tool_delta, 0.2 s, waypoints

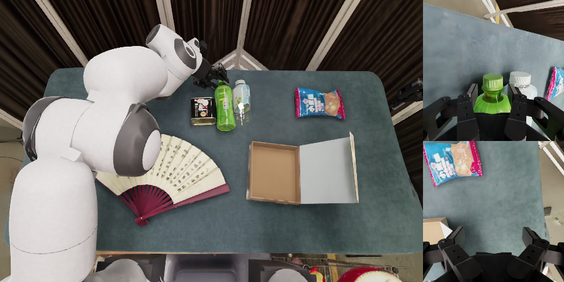R 558 592 328, -11 99 -6, 97 9 -24, 85. L 41 802 558, 64 77 1, 77 -64 5, 45. Camera 846, 1 93 37, 100 -1 0

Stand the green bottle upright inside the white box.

R500500500 L512499507499503500501
